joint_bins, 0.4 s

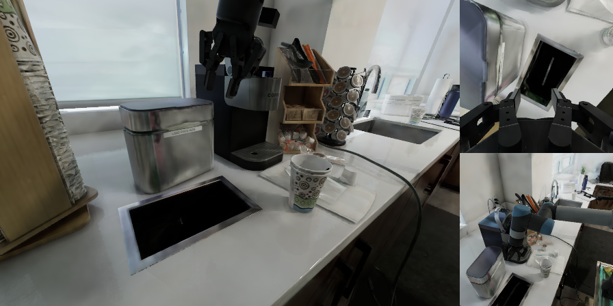R joints -171 -74 76 -102 -81 76, 613 277 278, 15 19 -97, -90 -39 -21, 45. Camera 279 493 305, 74 -54 -40, -58 -81 3

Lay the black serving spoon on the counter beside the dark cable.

116 100 137 112 97 67 134
